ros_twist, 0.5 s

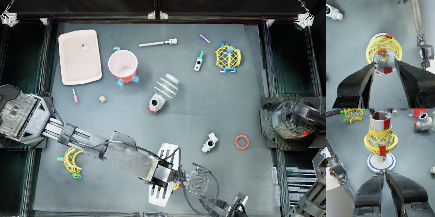R -258 -139 109, 52 78 -34, 83 -56 0, 0. L -191 -39 163, -6 -25 -97, -97 24 0, 25. Camera -207 -15 934, 27 -1 -96, 0 -100 1

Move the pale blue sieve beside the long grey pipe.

right_twist: {linear: {x: 0.000, y: 0.000, z: 0.000}, angular: {x: 0.00, y: 0.00, z: 0.00}}
right_gripper: {position: 0.000}
left_twist: {linear: {x: 0.056, y: -0.031, z: 0.077}, angular: {x: -0.13, y: 0.03, z: -0.01}}
left_gripper: {position: 0.048}
